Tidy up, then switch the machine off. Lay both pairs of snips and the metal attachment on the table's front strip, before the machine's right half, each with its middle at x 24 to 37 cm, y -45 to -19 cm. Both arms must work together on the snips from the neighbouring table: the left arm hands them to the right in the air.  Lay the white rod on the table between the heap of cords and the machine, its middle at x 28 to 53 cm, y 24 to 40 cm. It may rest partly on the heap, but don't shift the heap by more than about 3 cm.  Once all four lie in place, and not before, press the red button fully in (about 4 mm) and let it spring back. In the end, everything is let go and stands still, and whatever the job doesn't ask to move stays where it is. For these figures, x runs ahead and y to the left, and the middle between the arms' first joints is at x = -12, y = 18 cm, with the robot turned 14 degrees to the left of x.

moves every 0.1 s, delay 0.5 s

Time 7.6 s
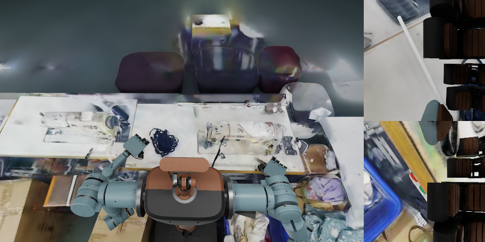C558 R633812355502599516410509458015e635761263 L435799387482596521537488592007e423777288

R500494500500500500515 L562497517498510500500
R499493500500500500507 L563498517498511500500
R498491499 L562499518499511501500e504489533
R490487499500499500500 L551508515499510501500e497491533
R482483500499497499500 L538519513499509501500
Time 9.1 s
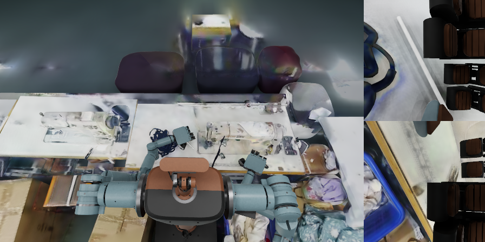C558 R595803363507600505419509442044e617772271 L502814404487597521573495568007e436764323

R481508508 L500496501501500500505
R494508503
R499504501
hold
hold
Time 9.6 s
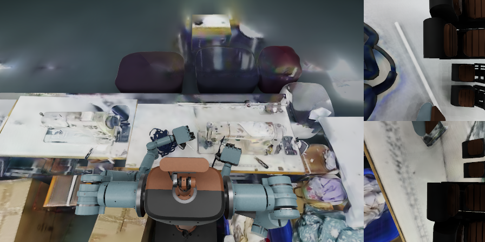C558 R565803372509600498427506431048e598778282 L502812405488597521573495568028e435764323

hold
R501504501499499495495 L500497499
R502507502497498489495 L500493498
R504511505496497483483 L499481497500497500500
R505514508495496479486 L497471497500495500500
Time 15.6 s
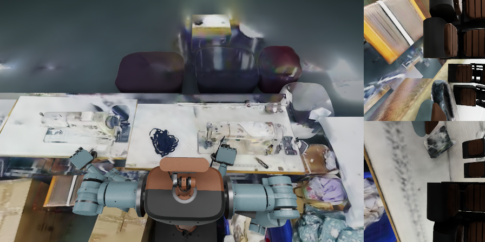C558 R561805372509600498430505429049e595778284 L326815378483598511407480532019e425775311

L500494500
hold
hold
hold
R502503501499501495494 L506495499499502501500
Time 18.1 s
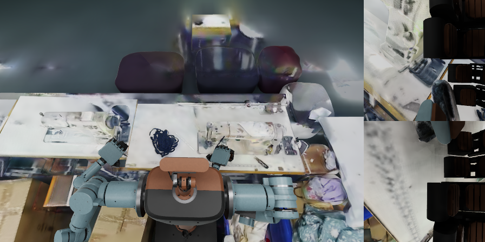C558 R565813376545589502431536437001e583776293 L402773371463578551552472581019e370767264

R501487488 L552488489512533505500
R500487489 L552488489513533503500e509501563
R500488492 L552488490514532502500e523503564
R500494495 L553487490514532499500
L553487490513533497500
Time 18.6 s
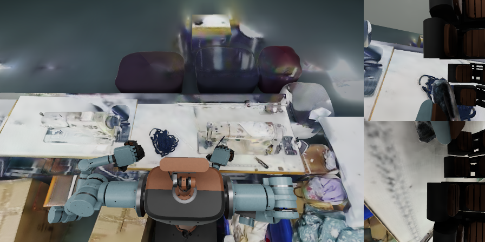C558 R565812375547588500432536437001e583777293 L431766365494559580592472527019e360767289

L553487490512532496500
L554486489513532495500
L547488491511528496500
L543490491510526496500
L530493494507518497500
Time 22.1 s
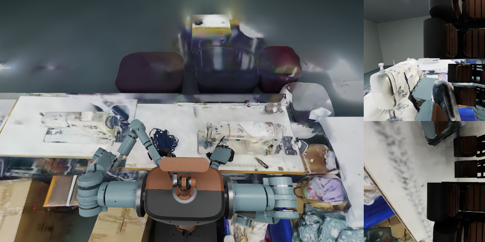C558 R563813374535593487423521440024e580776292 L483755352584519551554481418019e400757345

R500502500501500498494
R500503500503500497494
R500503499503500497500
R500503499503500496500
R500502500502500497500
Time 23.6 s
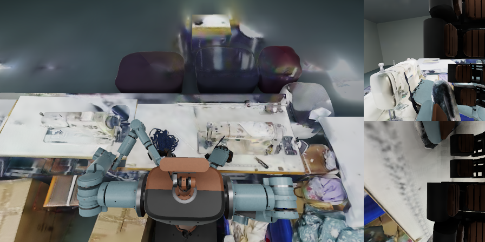C558 R563814375544590498425535444010e575774295 L483755352584519551554481418019e400757345

R501500500499500500496
hold
hold
hold
hold
hold
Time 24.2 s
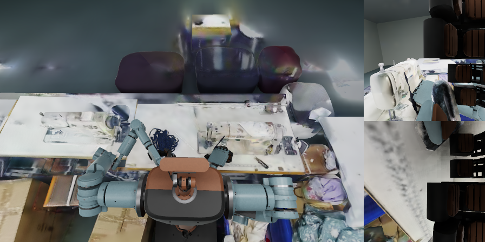C558 R563814374545589496426535443008e575774295 L483755352584519551554481418019e400757345

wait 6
R500499500
R500498500
R500497499
R500496498
R501494495
R502491493
R503491492
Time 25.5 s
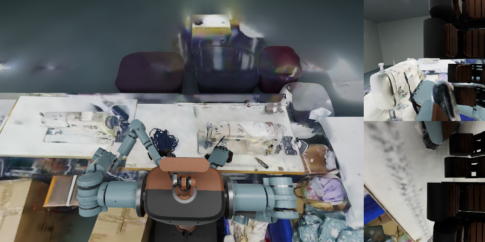C558 R563813374545589496426535443006e575775294 L483755352584519551554481418019e400757345

R502491491
R502493493
R501496496
R501498498
hold
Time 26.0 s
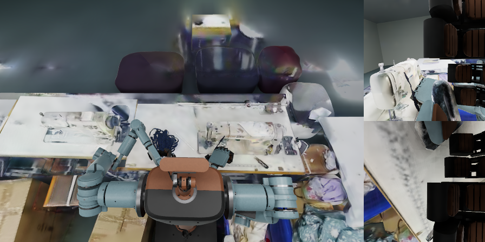C558 R564810371546589495426535442006e577775292 L483755352584519551554481418019e400757345

hold
hold
hold
R507499499
R513499497
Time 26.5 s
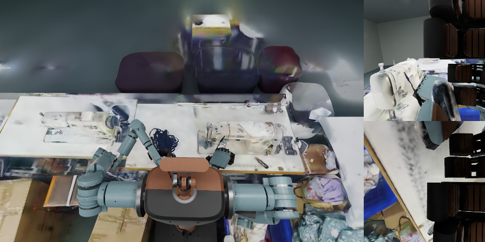C558 R564809369545589495426534442006e579776290 L483755352584519551554481418019e400757345

R530499493500502500500
R544498490
R556498487500502500500
R562498485500503500500
R563498485500503500500
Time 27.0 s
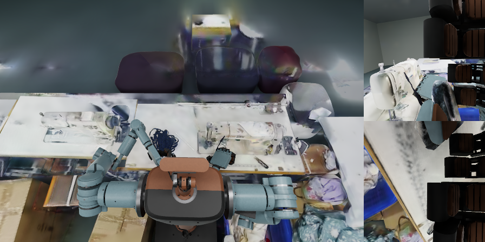C558 R567808368545589496426535442006e585776288 L483755352584519551554481418019e400757345

R565498485500502499500
R566497484500502499500
R566497483500503499500
R565497483500503499500
R564497484500503499500
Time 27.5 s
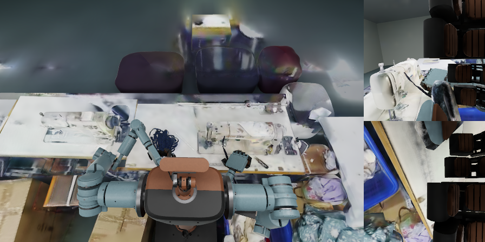C558 R595806361544589494423534446006e606776279 L483755352584519551554481418019e400757345

R558499494
R551501502499501499500
R542504513500502499500
R535506523
R526507524
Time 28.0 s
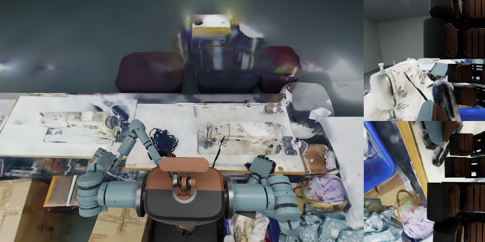C558 R629805351544590493421535450006e630767270 L483755352584519551554481418019e400757345

R520509521
R511511512
R504511504
R501509501
R500505500
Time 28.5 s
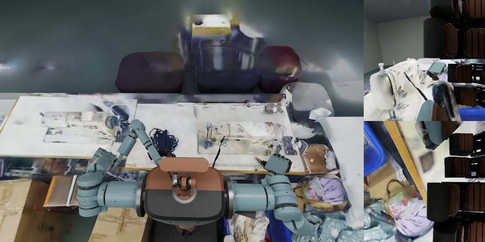C558 R650808358544589492420535452006e641759270 L483755352584519551554481418019e400757345

R500500500500501500513
R500497500500501500514
R499495500500500500518
R499493500500500500514
R500496501500500500506
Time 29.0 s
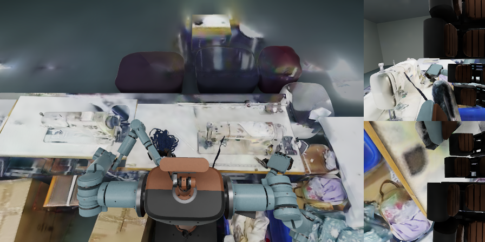C558 R654813361544589491420535452006e641760273 L483755352584519551554481418019e400757345

hold
hold
hold
R499493498
R499487496
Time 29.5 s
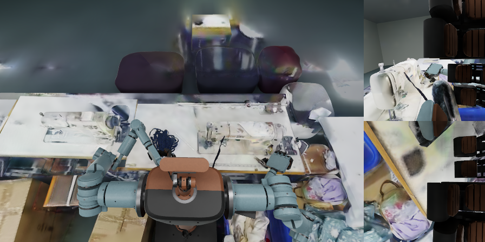C558 R653811362544589491420535452026e641760273 L483755352584519551554481418019e400757345

R487478491502495504500
R474472487504492506500
R456474484507487509500
R440477485510482514500
R438479487509481514505
R437479490509481514505
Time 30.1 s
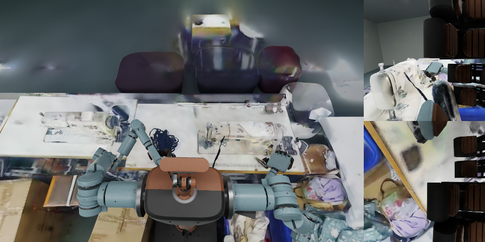C558 R650805360542590494420534450027e643758271 L483755352584519551554481418019e400757345

R438478494509481515505
R439478496508480515500
R437478497507479516500
R437478498506479518500
R436478500505479519505
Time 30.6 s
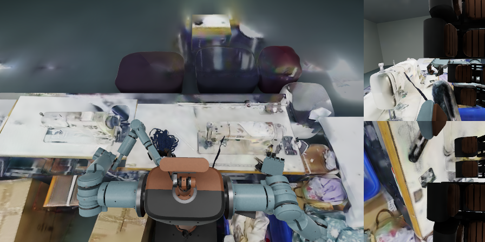C558 R620792354518596521431528433030e647751265 L483755352584519551554481418019e400757345

R438479501503479519505
R437479500501478520505
R438480500499479519500
R436479500497479519505
R435478499495479519500
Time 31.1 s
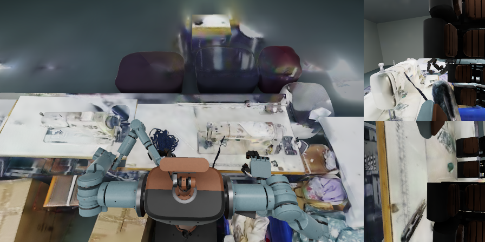C558 R585780354475591533455519413035e647752268 L483755352584519551554481418019e400757345

R435479500495479519500
R435480501495479519500
R436485502493479518505
R435487504492479518505
R435492507492480517505
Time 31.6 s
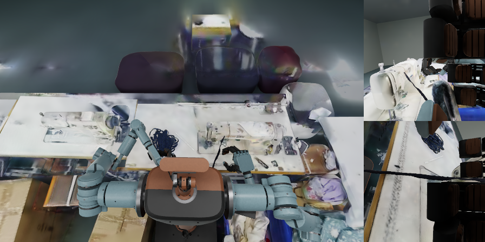C558 R550769354433573510490504401041e643758280 L483755352584519551554481418019e400757345

R433496509491479516500
R439500509491481513500
R446502510492484511500
R463502507494489507500
R477501504498494503500
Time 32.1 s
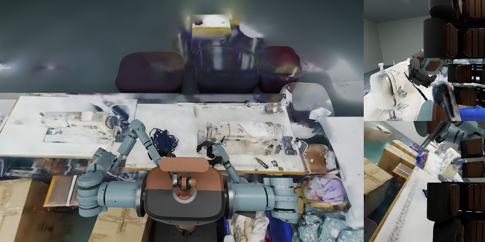C558 R514761356414541470531494405046e628767301 L483755352584519551554481418019e400757345

R489499501499497502500
R497500500
hold
hold
hold
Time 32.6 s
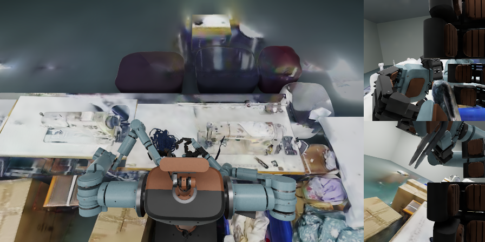C558 R491762361420519444555489417047e610767321 L483755352584519551554481418019e400757345

L503498503502500501500
L506495507505501502500
L511493511507501503500
L514492514507501503500
L514493513504501501500
L513494511
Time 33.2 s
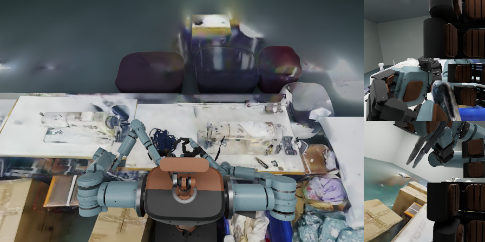C558 R490762361420519443556489418047e608767322 L484755352584519551554482418019e401755346

R499500499500503500488 L510496507
R499499498499505499487 L506498505
R498499497498507500480 L503499503
R498499497498510500486 Le497495503
R498499497498508500485 Le495496503
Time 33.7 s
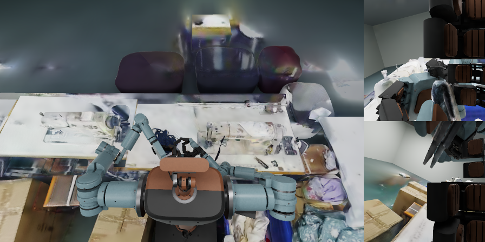C558 R490762361420519443556490418047e608768321 L491752359584517551553491416018e406749351

R499498498498506501489
R499499499
hold
L500500500500500500519
L500500500500500500519
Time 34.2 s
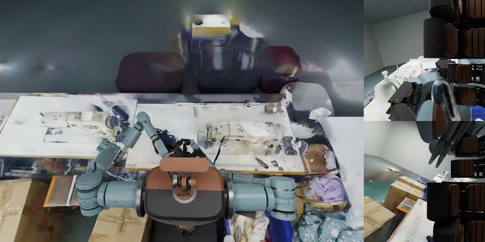C558 R489762361413519455544487411013e605771314 L492752359584517551553491416018e408746352

L500500500500500500506
hold
hold
hold
L498501498500500500515
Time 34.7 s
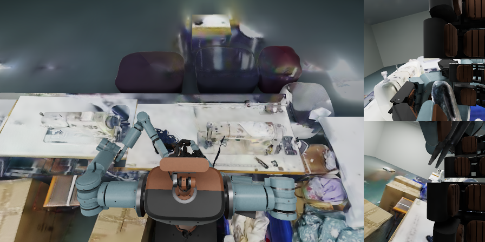C558 R489762360412518457541487410010e604773311 L492752359584517551553491415027e407746353

L497501497500500500515
L493502495500500500507
L490503492
L485505487
L480507483
L485506487
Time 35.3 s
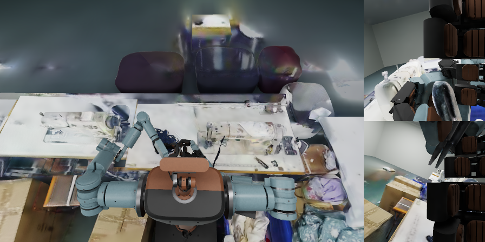C558 R489762360412519457541487410010e604773311 L492751359584517551553491416037e406747352

L490504493
L495502497
hold
hold
hold
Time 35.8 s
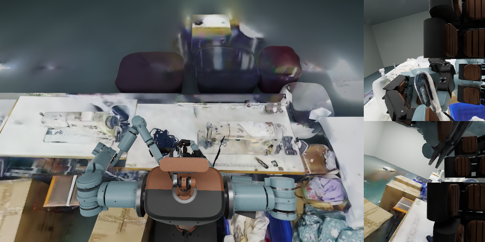C558 R489762360412519457541487410010e604773311 L484754353584517551553491416039e400751349

R507499499501501498500 L496500499498499501500
R515499498503502496500 L491500499497498502500
R533499496505504493500 L481501498494495503500
R548497494507507489500 L473502497490492504500
R560499494509509487500 L467503496488490504506
R568501494510510485500 L462503496487489505506
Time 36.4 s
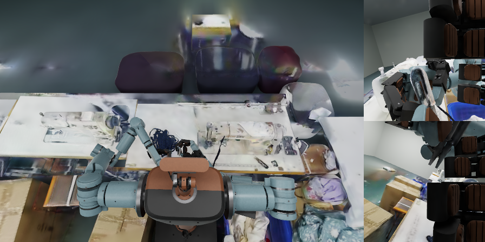C558 R489761359412520457541487410010e607772310 L482754352584518551553491416039e396753347

R570507497509510483500 L461504495486489505506
R570508498508510484500 L461503496486489504500
R569513499508510483500 L460504495485490503505
R569517500508510482500 L460504495485490503500
R569518502508511481500 L465503496487491503500
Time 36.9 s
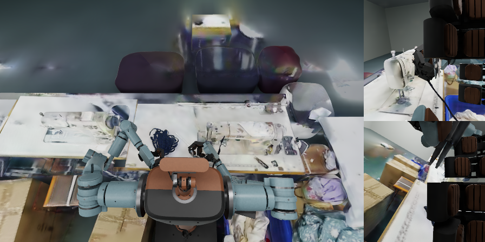C558 R516761356415545474526494404010e627767300 L467755351573536558567481428044e383757341

R567519502508510481500 L469504497489492502500e478499478
R569519502507510482500 L478503498492495501500e486501484
R569519502506510481500 L487502499495497501500
R567518501505510481500 L495500499498498501500
R568519501505510481500
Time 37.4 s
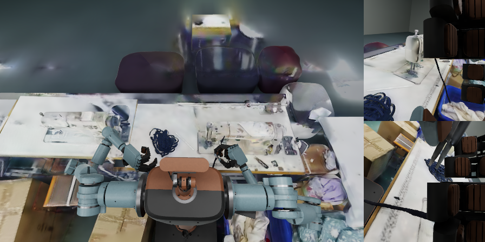C558 R553767355431573499506503400010e652749286 L447756349559556558580469449049e366758330

R568520501504510480500
R568521501503511480500
R567521500502511481500
R566522499501510481500
R566523499500510481500
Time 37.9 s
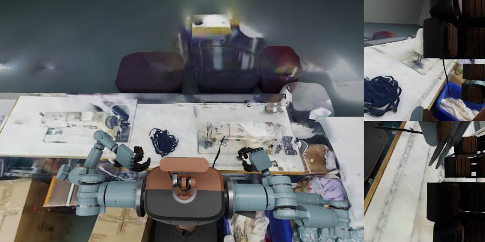C558 R589777355462591518490515402010e662728279 L440757348554562557584467456049e359757324

R566522500500510481500
R566522499499509482500
R566522499499510482500
R565523501499509482500
R564525502499508484500
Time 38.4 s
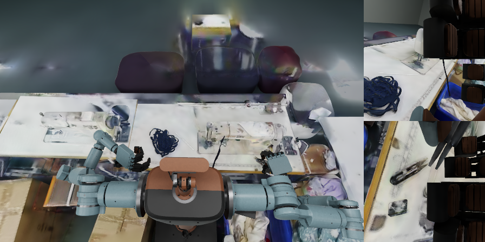C558 R626788354502597525477525406010e665719278 L440757348554562557584467456049e359757324

R554528505500505491500
R544533508500502497500
R524525506
R505516503
R500511501
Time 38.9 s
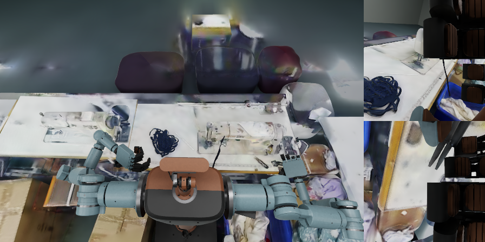C558 R662801353538591519470531410010e664723277 L440757348554562557584467456049e359757324

R500506500
R500500500500500500517
R500495500500500500517
R500492500501500500522
R500491500500500500517
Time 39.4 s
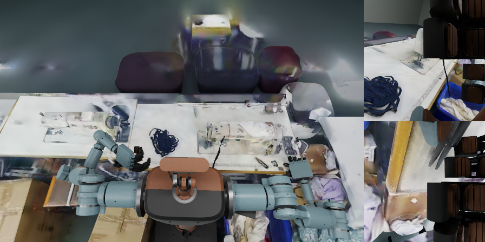C558 R674812355541590518469532410010e661734278 L440757348554562557584467456049e359757324

R501495500500500500508
R501498500
hold
hold
hold
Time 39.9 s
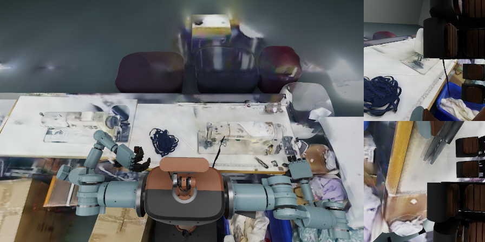C558 R673811355540590518470532410037e661734278 L440757348554562557584467456049e359757324

R500497499
R499494498501499499500
R494489495502498496500
R489485492503498494500
R474490490504497494519
R462496489504496493519
R454501488504495492524
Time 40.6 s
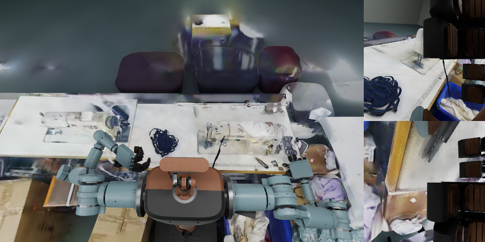C558 R673809355541589519470533410038e661732278 L440757348554562557584467456049e359757324

R450503488505495492517
R450503488505495493523
R451504489505495492517
R459508492506495490526
R464513495507493488521
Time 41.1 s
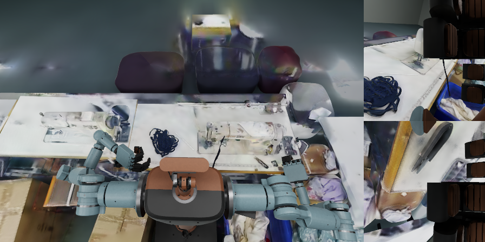C558 R659804350553580528482544412065e661732276 L440757348554562557584467456049e359757324

R477516500508493486535
R486518503509493486528
R494514503506495490520
R497510503504496493511
R499504502502498497505
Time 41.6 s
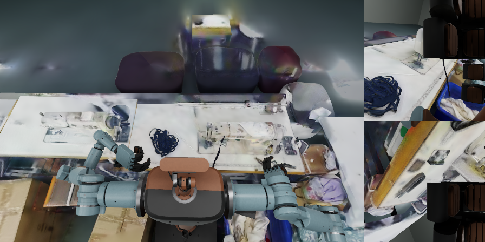C558 R635808346565563542502554416105e655742275 L440757348554562557584467456049e359757324

R499501500
hold
hold
R503503503
R507506505
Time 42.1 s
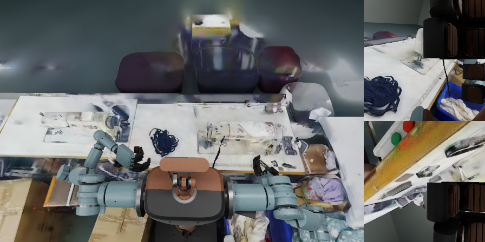C558 R631814347570547554519560422141e649753277 L440757348554562557584467456049e359757324

R511509508
R512511510
R508508511
R504503511
R502501511
R500500511
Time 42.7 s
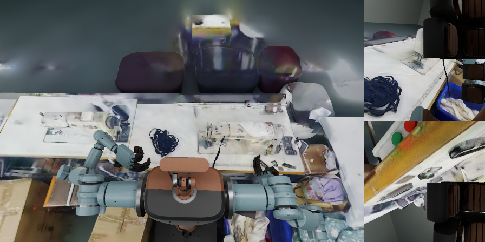C558 R634817349570547554519560422141e647755278 L440757348554562557584467456049e359757324

R500500508
R500500506
R500500503
hold
hold
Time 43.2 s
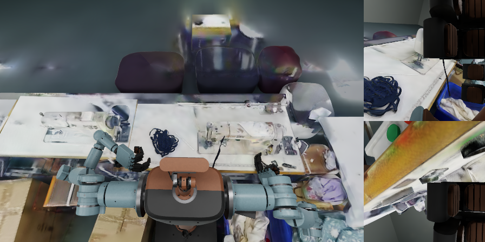C558 R636819355570547554519560423141e645757281 L440757348554562557584467456049e359757324

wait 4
R501499498
R501499495
R501499488
R501497482
R500492477
R500486474
